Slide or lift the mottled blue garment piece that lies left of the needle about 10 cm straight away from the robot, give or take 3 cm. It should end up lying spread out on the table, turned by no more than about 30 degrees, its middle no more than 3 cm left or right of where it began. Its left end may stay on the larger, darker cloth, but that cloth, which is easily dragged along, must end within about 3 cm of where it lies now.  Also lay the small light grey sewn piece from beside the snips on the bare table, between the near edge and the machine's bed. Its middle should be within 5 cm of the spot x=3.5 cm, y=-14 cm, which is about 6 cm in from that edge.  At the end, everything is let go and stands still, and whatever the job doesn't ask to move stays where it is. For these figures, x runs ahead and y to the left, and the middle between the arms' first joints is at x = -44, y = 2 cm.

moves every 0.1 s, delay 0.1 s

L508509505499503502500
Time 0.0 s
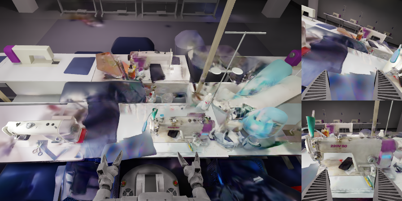C549 R569769367496537593600502503119e556727203 L440768361498536593594469515119e462726199

L517517510499506504500
L523523514499508505500e461520510
L524524515499508506500e456522513
L527523516499509506500
L516514511499506504500
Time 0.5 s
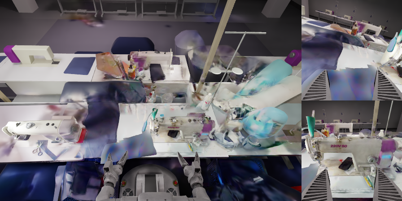C549 R569769367496537593600502503119e556727203 L449778366505539592597476505119e450733203

L515515511499506504493
L520521513499507506493
L525526515498509506500
L516517511499506504500
L516516512499506504500
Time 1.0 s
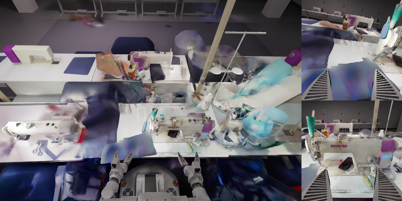C549 R569769367496537593600502503119e556727203 L458788372512542590598484494112e442742211

L521521513499507505500
L524525516498509506500
L515516511499506505500
L516515512499506505493
L520521513499507505493
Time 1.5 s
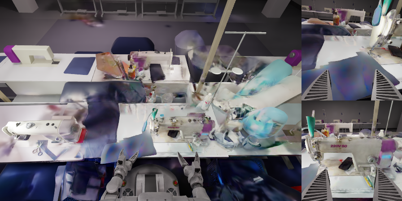C549 R569769367496537593600502503119e556727203 L467797378519545587598491484110e436750220

L522525516498508506500
L515516511499506504500
L512515511500505504500
L513518510499505504500
L512514510499505504500
